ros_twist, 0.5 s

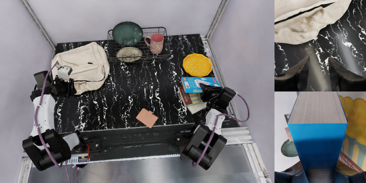R 262 -383 106, 88 -11 -46, -46 3 -89, 25. L 279 339 144, 66 -26 -71, -35 -94 1, 33. Camera -188 -5 932, 48 -1 -88, -7 -100 -2

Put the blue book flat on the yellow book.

right_twist: {linear: {x: 0.001, y: -0.008, z: -0.022}, angular: {x: 0.02, y: 0.00, z: -0.01}}
right_gripper: {position: 0.000}
left_twist: {linear: {x: 0.000, y: -0.001, z: 0.000}, angular: {x: 0.00, y: -0.01, z: 0.00}}
left_gripper: {position: 0.033}
